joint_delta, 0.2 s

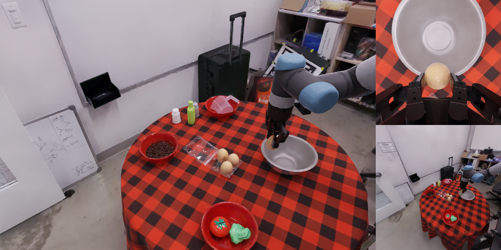R joints -205 -62 110 -138 -90 99, 565 -118 140, 0 0 -100, -83 56 0, 40. Camera 266 503 712, 61 -49 -62, -65 -76 -4

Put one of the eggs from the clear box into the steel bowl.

R468486528482500469460
